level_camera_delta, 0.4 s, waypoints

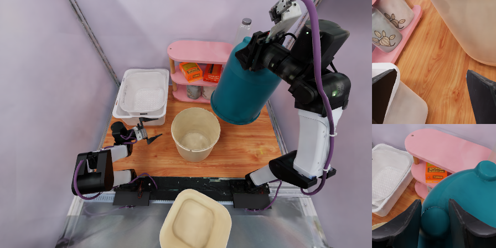R 178 287 433, -43 9 90, 90 0 43, 34. L -165 695 391, 94 2 34, 28 51 -81, 85. Camera 859, -1 86 51, 100 2 0

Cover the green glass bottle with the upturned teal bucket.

R576525572503541501466 L558551446463525491501
